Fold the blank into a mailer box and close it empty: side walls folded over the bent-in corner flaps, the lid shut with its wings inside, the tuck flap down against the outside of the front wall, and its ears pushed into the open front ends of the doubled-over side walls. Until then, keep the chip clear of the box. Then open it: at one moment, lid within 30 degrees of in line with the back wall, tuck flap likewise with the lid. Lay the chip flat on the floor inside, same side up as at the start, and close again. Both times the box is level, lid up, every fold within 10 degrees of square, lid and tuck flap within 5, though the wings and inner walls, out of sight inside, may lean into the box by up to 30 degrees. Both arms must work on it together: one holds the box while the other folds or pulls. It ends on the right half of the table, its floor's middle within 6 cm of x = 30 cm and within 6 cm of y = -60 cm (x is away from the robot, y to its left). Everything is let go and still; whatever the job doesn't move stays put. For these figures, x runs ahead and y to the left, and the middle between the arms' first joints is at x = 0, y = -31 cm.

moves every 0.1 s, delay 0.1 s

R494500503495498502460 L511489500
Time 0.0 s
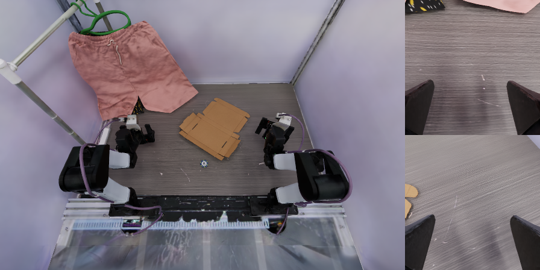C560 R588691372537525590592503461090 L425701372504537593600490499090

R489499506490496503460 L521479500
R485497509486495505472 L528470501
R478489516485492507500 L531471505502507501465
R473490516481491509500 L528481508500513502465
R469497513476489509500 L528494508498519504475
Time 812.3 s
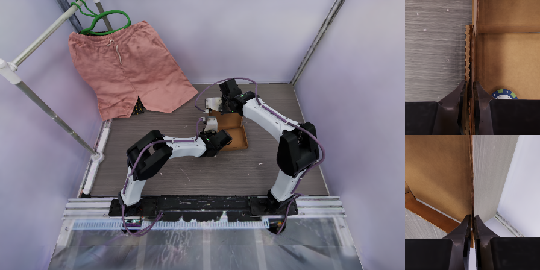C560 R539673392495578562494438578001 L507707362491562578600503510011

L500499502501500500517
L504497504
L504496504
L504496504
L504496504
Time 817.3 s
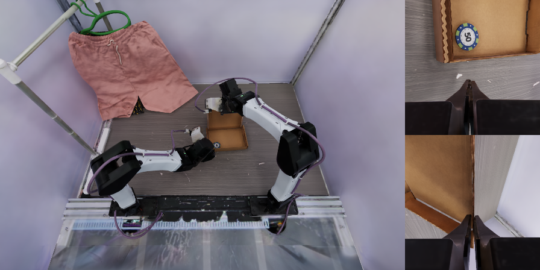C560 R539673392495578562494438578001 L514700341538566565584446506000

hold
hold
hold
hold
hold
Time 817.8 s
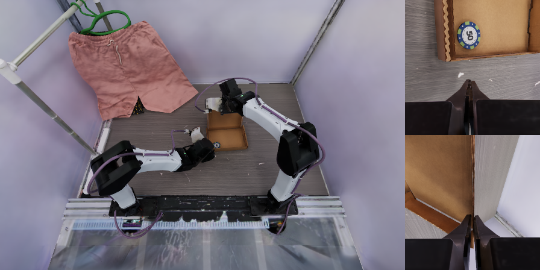C560 R539673392495578562494438578001 L514701341537566565584446507000

L503502505501501498500
L506505510502501497500
L506510514502501497500
L504516516
L502519513
L501516509501501502500
L501511508
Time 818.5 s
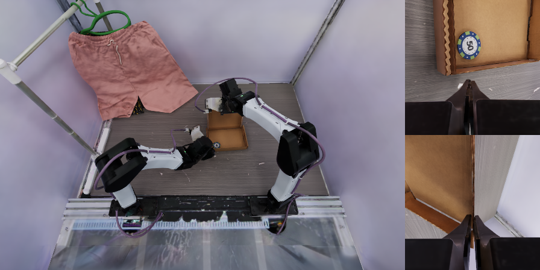C560 R539673392495578562494438578001 L514703345539565565582444507000

L501509507
R500499501 L501508507
L501507506
R500498499 L502506505
R500496497502500500500 L503506504
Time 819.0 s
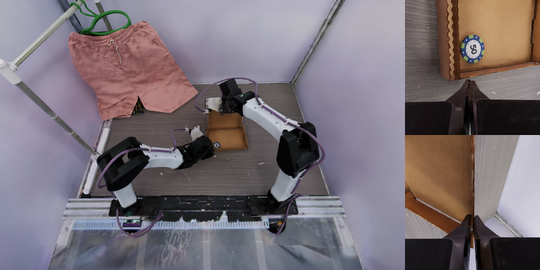C560 R539673392495578562494438578001 L514704346538565566583444507000

R500495493 L502506504
R502493489504501500500 L502502503
R502492484505501500500 L502499502
R502491479505501500500 L502497502
R502491475506500501500 L502497501
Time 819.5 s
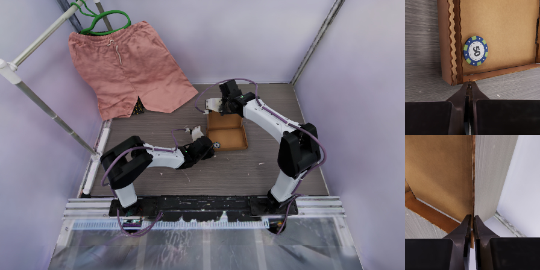C560 R539672390495577563494437577001 L514706346538565565584445505000

R502493474506500501500 L501498501
R503494474507500501500 L501498501
R503495474507501500500 L501498501
R503497476507501500500 L501498501
R503498476507501501500 L501498501
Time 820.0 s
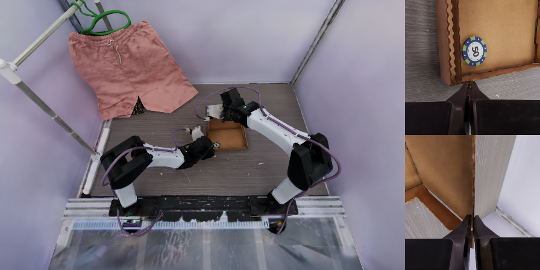C560 R539671381495574567495433574001 L514706346538565565584445505000

R503500476507501501500 L501498501
R503501474508501501500 L501498501
R503503474508501501500
R503505475508501501500
R503507476508501501500
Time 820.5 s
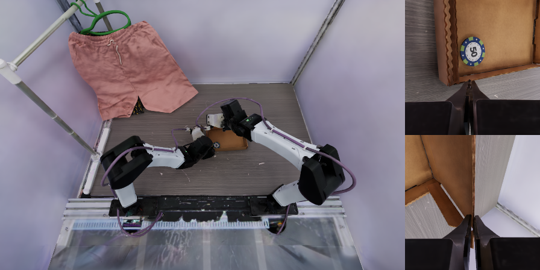C560 R540672371495570572495428570001 L514706347539565566583445505000

R503507478508501501500
R502506484507501501500
R502506487506501501500
R502506489506501501500
R502506488505500501500
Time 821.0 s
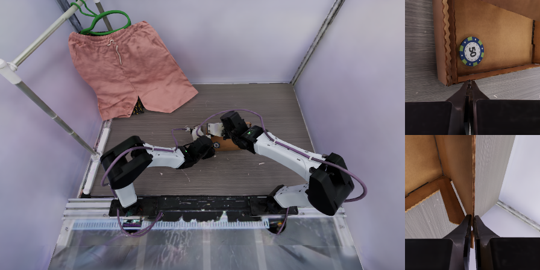C560 R540674365495566575495425566001 L515706347539565566583445505000

R502506489504500501500
R502506491504500501500
R502505492504500501500
R502506491504500500500
R502505492504500500500
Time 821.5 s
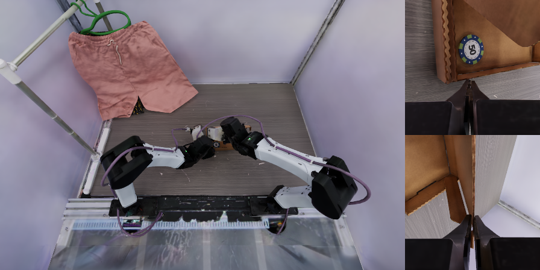C560 R540677362494565575495424565001 L515706347539565566583445505000

R502502494504500500500
R503499496504500500500
R503496498505500500500
R503496499505500500500
R503496499505500500500
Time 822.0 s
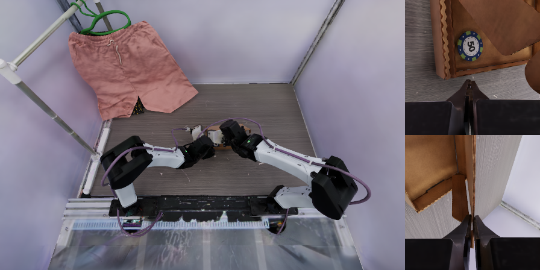C560 R540679360494566575494425566001 L515706347539565566583445505000

R503495499505501501500
R503495500504501500500
R502494501504501500500
R501495502
R500497501
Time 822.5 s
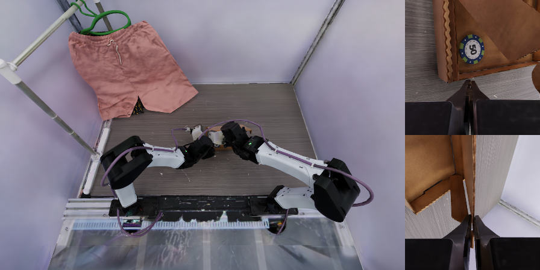C560 R541678360494563577495423563001 L515706347539565566583445505000

hold
hold
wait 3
L496498491
L493497483499500500500
L482493481499501501500
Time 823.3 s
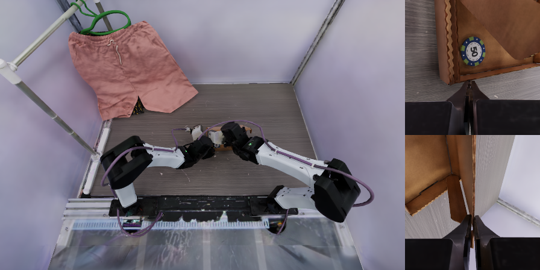C560 R541678360494563578495422562001 L514706347538565566583445506000

L473489481
R500500500 L470485485500503499500
R500499501 L471483488500504498500
R500502498501500501500 L471485496500505492500
R500504494502501501500 L472486503500506488500
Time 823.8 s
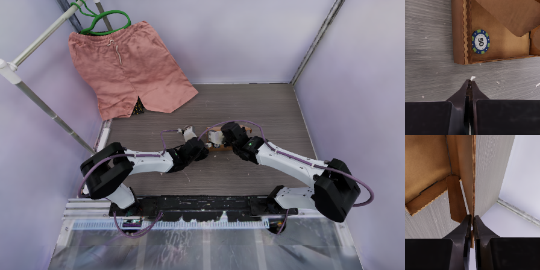C560 R541678360494562578495422562001 L504698343540563567581442506000

R501509490503501501500 L469491507500506486500
R501513487 L470490509502506484500
R502517486 L480492506502506489500
R502519486 L488494504502506493500
R501521487501502502500 L501494500503507496500
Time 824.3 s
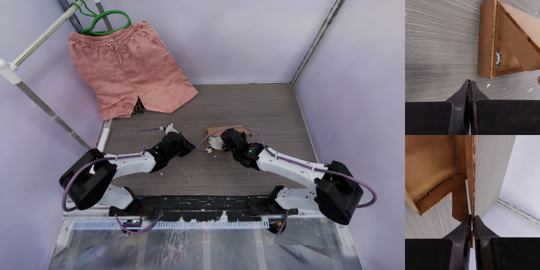C560 R541682355493560579494420560001 L489697349543559568574433511000

R501522488500502502500 L505496496502506497500
R501523490501502503500 L505497495502505498500
R501523491501502503500 L503498496502505498500
R500524492 L503498496502505498500
R500524494 L503498496502505498500
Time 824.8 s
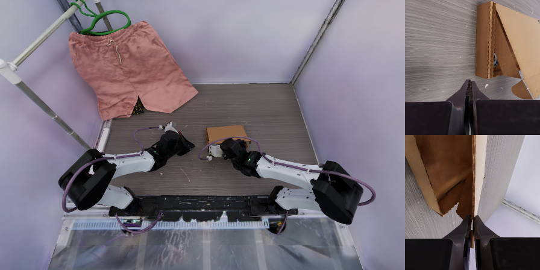C560 R541690350492560580494420559001 L490697349546558567573432509000

R499523496 L503498496502504499500
R499523497 L502498497501502499500
R499517498499502502500 L501498499
R500515499
R500514499
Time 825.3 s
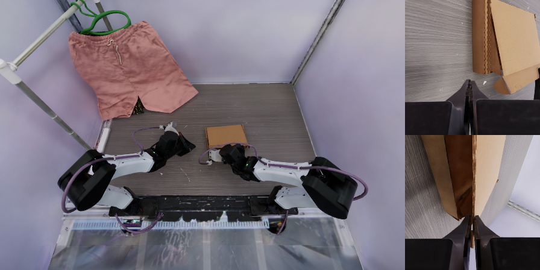C560 R541695349493559580495420559001 L490696348549556567572431506000

R500515499
R501516498498501500500
R501515498
R501514498
R502514498
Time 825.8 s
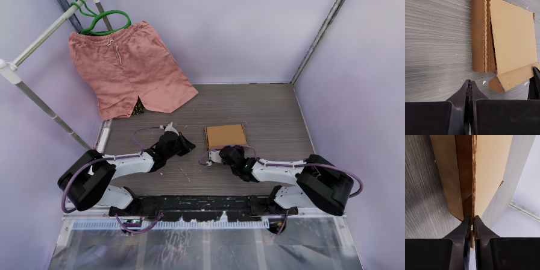C560 R541698349493559580495420559001 L490696348549556567572431505000

R502514497498501499500
R502512497
R503511497
R503509498
R503509498
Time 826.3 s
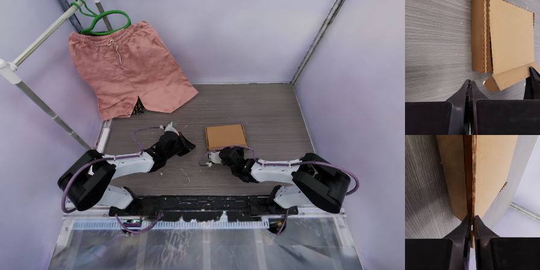C560 R541700349493559580495420559001 L490696348549556567572431505000

R503509498
R503508498
R503507498
R502505498
R502503499
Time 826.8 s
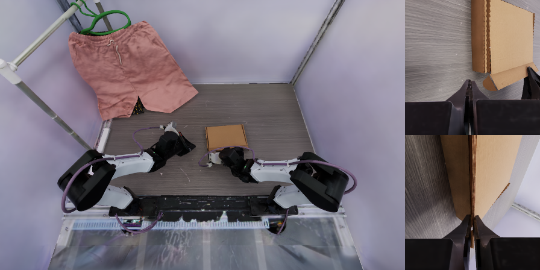C560 R542702348493560580495420560001 L490696348549556567572431505000

R501503499
hold
hold
hold
hold
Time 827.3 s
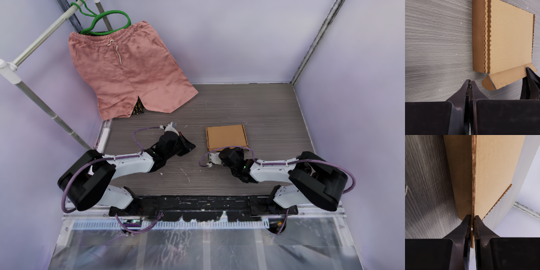C560 R542702348494561579495421560001 L490696348549556567572431505000

hold
R500500500500500500517
R500500500500500500517
R500499500500500500513
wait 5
R502501499499500499500
R504502498498501498500
R508497490498502497500
R511493481497502496500
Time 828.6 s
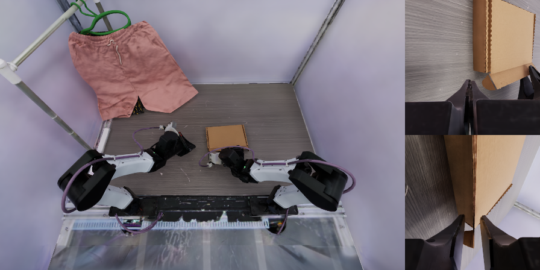C560 R543703347495562579495421561018 L490696348549557566572431506000

R508484475499502498500
R505478473500502500500
R505483481498507506518
R506489491496512511518
R506491500496516515513
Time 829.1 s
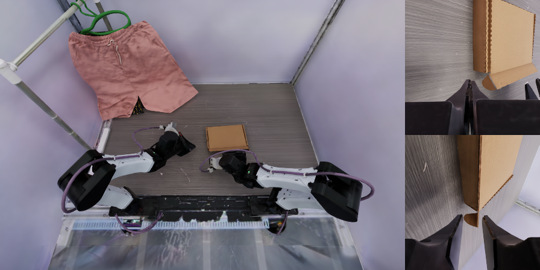C560 R544698339494563577499422563035 L490696348549557566572431506000

R503489504496517518500
R501487506496517520500 L498502500501500501500
R500487505495516521500 L496504500501500503500
R499488505495516522500 L499503499504502510536
R499489504495515522500 L502502497507503518536
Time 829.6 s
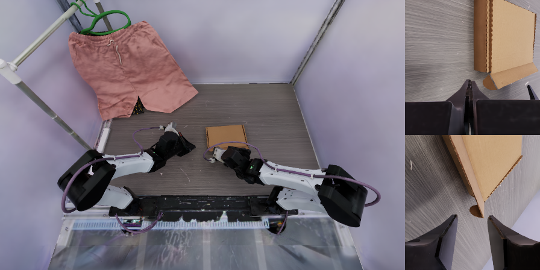C560 R547697340497566575528428564035 L490697348548557566573432506006

R499489504495515522500 L507498498510505522530
R498488504495515522500 L513491499512507523500
R497487505495515522500 L514486503514507523500
R497486505495515522500 L511489504514506524500
R498488506496516521500 L509493501512504525500
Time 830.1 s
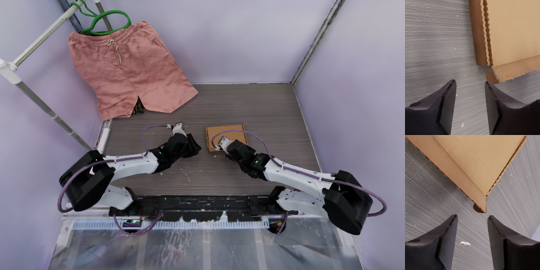C560 R549695341497569572555441559035 L495695344541560568586450492036

R499489506497516521500 L506497500511503526500
R499490507497516521500 L504500500507496525500
R499490507497516521500 L502501501504490524500
R498488508498516521500 L503501502503486524500
R497488508498516521500 L502501501502484523500
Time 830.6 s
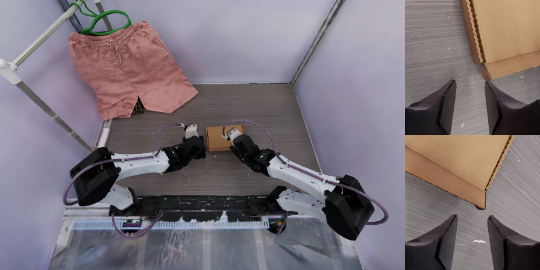C560 R552696342498572569578457546035 L501695343526564572596474489036

R498488508499516521500 L501501500501483523500
R499488508499516521500 L499500498501483523500
R498488508499515520500 L500499499502484521500
R497488508499513518500 L500499499502487519500
R496488508499511516500 L499498500503489516500
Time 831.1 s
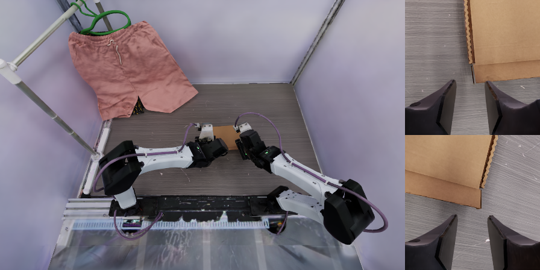C560 R554696343499574567593475529035 L508695342502568574600494503036

R495487507500507512500 L495498501503492513500
R496487508500507512500 L495497501503495508500
R497488508500508513500 L497496502504498505500
R498487508500509513500 L501495503504499502500
R499487509500510513500 L503495504504499502500
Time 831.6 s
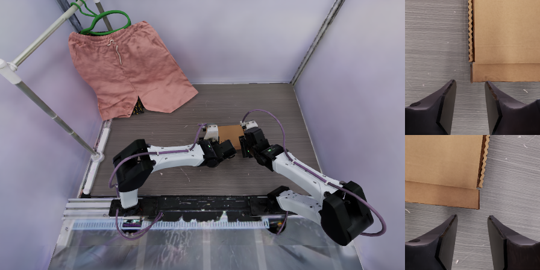C560 R555697344498576565598487517035 L508696342494568573600501508036

R499486509501511514500 L503495504504499502500
R499486509501509513500 L503495504504499502500
R498487508502506509500 L502495503504499502500
R497486508502502505500 L502496503504499502500
R496486507503500503500 L501496503503499502500
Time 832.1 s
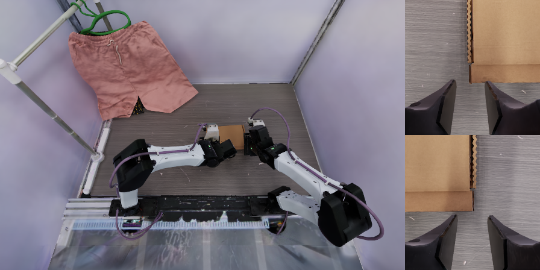C560 R557697345498576564600497506035 L509695342494567574600500508036

R496486507503499503500 L499498502502500502500
R496487507503499502500 L498499501
R496486507503499502500 L497500500
R496486507503499502500 L498500500
R497488507503499502500
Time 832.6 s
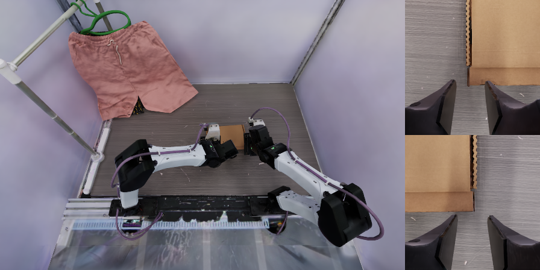C560 R556695345498576565600497507035 L509694343492565575600501509036

R498492504
R500497501
hold
hold
hold
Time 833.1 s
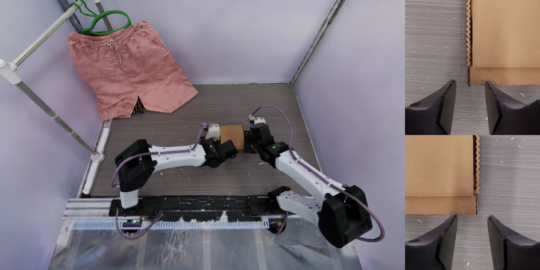C560 R556693346496575566600499507035 L509694343492565575600502509036

R495502502499500500500 L504499508501508500464
R490504503498501500500 L509498516502516499464
R485506504 L513497523503523498478
R483509503496501499500 L516494527503527496500
R482509503497501499500 L522486530504529493500
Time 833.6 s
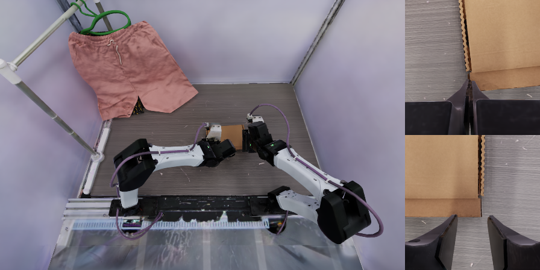C560 R552694347495576564600500508035 L508697347500565576599507493000

R483508504497502498500 L527482528505531492500
R489506503 L529482526506533491500
R494505502500502498500 L528483524506534492500
R500503501 L525484523505533492500
R501503500 L524483523505532492500
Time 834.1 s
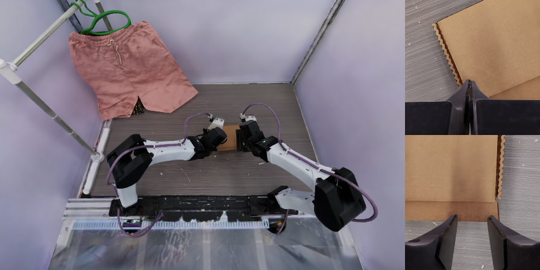C560 R548695348495578562600499509035 L512697357525563573592506462000

R501503500 L528485522504531491500
R500503500 L533489520504530491500
R500503500 L538493519503530491500
R500503500 L543495521503530491500
R501503500 L544493522503530491500
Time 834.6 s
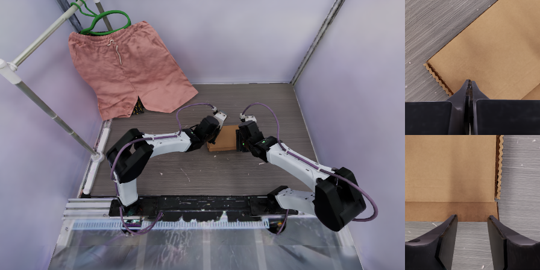C560 R548695348497578563600498508035 L518697365547562563578504438000

R501503500 L543490523503530490500
R500502500 L542488522503530490500
R500502500 L541489521503530490500
R500503499 L538492519502530491500
R500503498 L535496516501530493500
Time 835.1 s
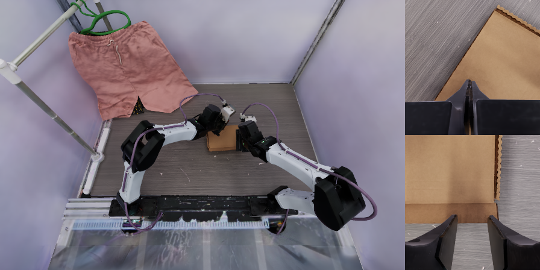C560 R548695349497577564600498507035 L530697376566558548558502418000

R500502499 L533498514500530494500
R500502499 L531499513500530494500
R500504500 L534504512499527494500
R500506500500500501500 L535508510499524495500
R500506501 L530509505498520495500
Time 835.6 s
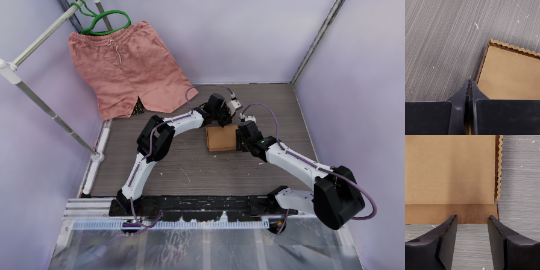C560 R548696349497577564600498507035 L541699386578555530535502406000

R500508500 L520505500499514496500
R500509501 L511497498499509495500
R501510500 L507494498500506494500
R501510498 L509494499501505493500
R501509498 L508500499501505493500
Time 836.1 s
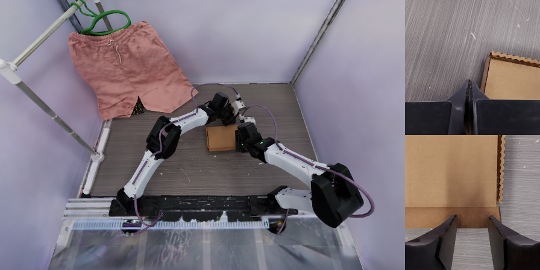C560 R548699349497577564600498507035 L545703387579557524528501404000

R501509498 L508504499501505493500
R500508498 L507509498501505494500
R500508498 L506513496499505495500
R500507497 L505514494499505495500
R500506497 L505510495499505495500
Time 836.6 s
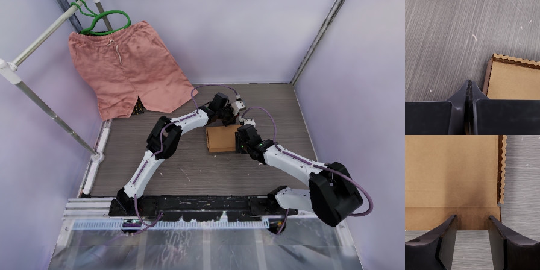C560 R548701349497577564600498507035 L545706387580555525528502404000

R501506497 L505506495499505495500
R501506497498499500500 L505502496499505495500
R500506498 L505501495499505495500
R500506497 L505501494500505494500
R500507497 L506501493500505494500
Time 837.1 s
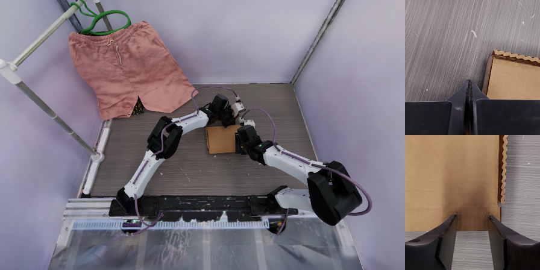C560 R548703348497577564600498507035 L545707387579556524528502404000

R500506497 L505501492499505495500
R501506497 L505499493499505495500
R501505497 L504499493498505495500
R501504497 L504499493499505495500
R500503497 L504499493499505495500
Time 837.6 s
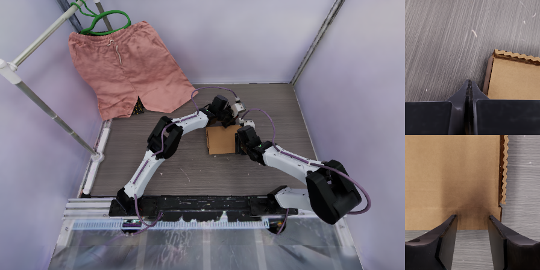C560 R548703348497577564600498507035 L545708387580555525528502404000

R500503497 L503499493498505496500
R500503497 L503499493498505496500
R500503497 L503499493498504496500
R500502498 L503499493498504497500
L502499494498503498500
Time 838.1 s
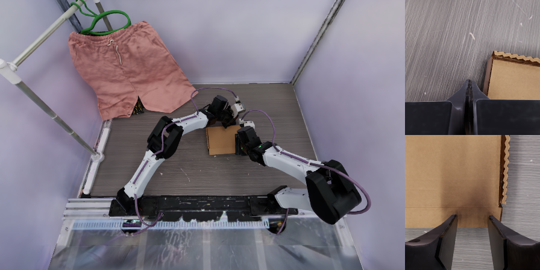C560 R548704347497578563600499507035 L546708387582552523526502403000

L500500495
L500500496
L499501498
L499501498
L499501499
